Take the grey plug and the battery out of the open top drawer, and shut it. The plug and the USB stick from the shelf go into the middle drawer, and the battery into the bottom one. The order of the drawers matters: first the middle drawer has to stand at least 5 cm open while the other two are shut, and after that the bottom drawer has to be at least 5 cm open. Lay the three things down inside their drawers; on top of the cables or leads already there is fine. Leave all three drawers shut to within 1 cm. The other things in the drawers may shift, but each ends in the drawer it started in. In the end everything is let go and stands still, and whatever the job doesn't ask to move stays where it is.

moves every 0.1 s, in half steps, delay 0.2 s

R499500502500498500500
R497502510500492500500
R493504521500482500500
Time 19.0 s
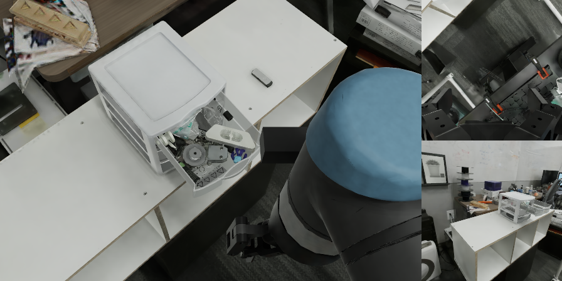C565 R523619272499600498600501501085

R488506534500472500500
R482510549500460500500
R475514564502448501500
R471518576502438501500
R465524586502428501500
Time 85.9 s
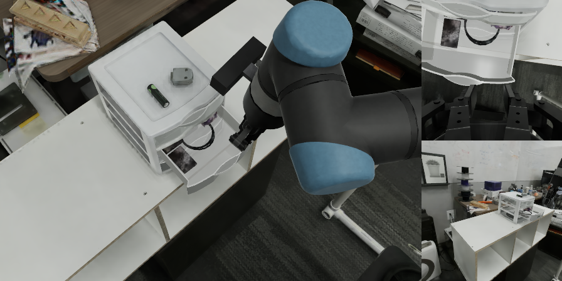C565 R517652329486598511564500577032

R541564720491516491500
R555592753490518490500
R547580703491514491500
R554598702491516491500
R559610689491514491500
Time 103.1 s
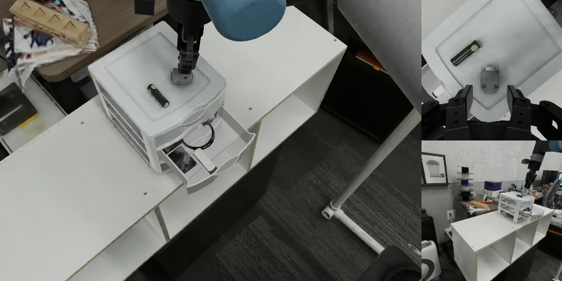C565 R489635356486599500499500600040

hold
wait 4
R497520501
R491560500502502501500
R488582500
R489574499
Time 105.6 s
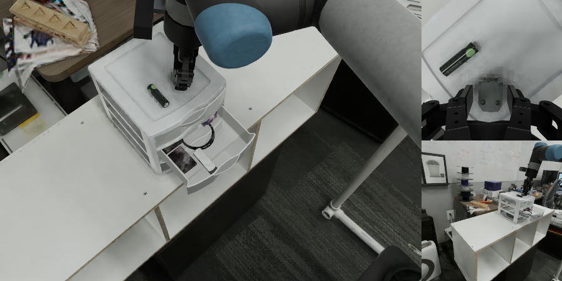C565 R487646356486599500499500600033

R501496503500500500474
R501484503500500500474
R501472503
R500464500
R500456500
R500460500
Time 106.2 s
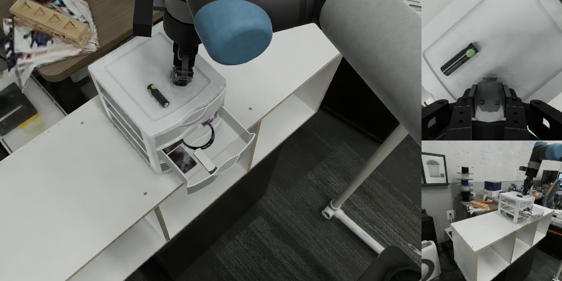C565 R487645356486599500499500600026

R500468500
R500478500
R500486500
R501490498
R501492498
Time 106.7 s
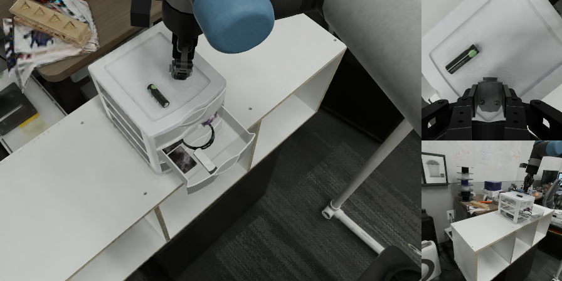C565 R487640356486599499499500600026

R501496498
R500498500
hold
hold
hold
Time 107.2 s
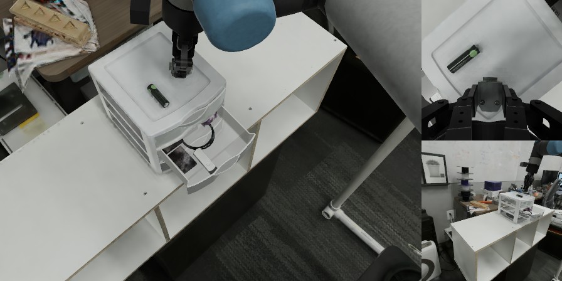C565 R487639356486599500499500600026

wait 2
R504502497500504500490
R510502490500514500490
R523500476498528499490
R536496461498544499490
R548496447499558497490
R561496433499572497490
R566498423501580498490
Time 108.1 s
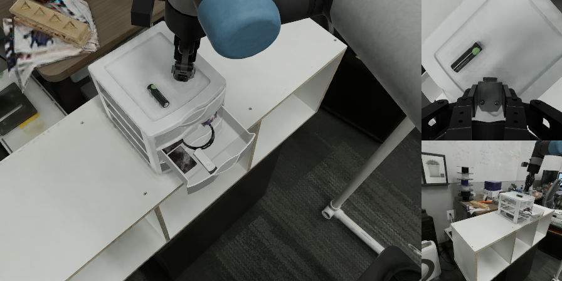C565 R489639354486599501509500600026

R573502415501586498490
R572506412500588500490
R570508413502586501490
R564512419502578501490
R555512430502566501490
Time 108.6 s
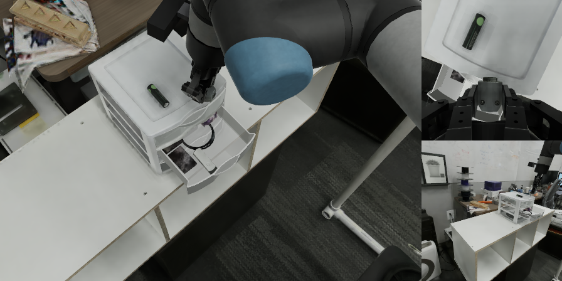C565 R498639342489599506548500588026

R543510448502550501490
R529508466500534500490
R518504480500520500490
R512502491500510500490
R507502495
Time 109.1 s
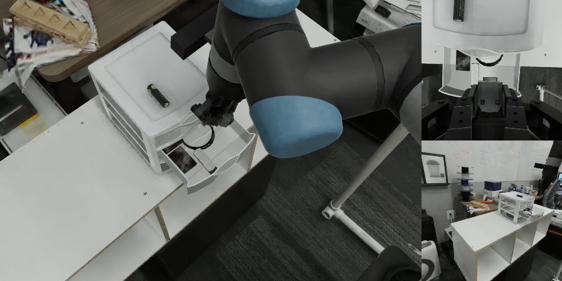C565 R505640332491599510573500569026

R505502498
R504502500
R504502500
hold
hold
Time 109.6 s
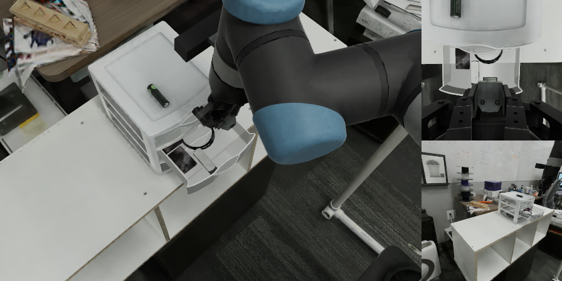C565 R506640332491599511575500566026

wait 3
R498518503
R495568509
R494630510500502500490
R496684507
R497706498
R499684490
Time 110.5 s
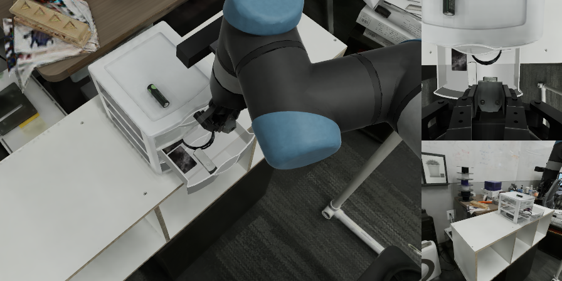C565 R506647333491599511575500566026

R500632488
R499584490
R498546492
R498524495
R497514496
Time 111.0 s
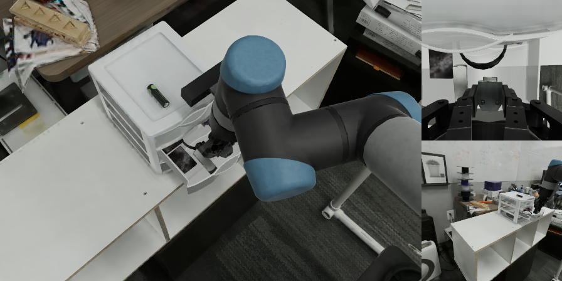C565 R506670332491599511576499565026

R497510496
R497506498
R497504498
hold
hold
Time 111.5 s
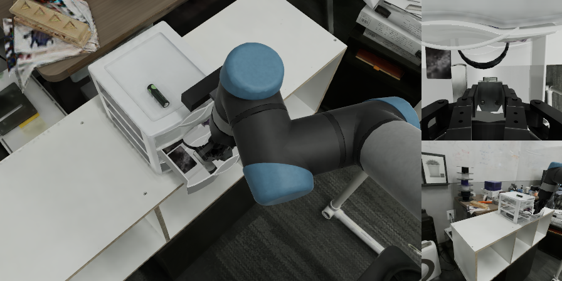C565 R506672332491599511576500565026

hold
hold
hold
R502498501500502500514
R502498501500502500509
R502498501500502500509
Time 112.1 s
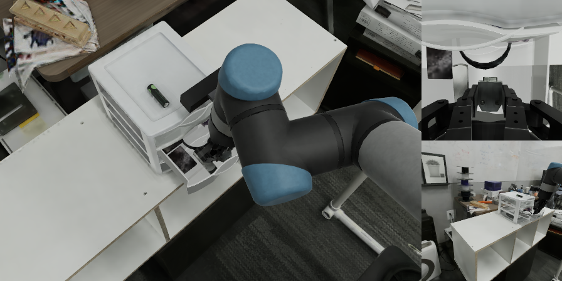C565 R506673332491599511576500566026

R501496503500500500509
R499484502
R499472502
R498462499
R498454499
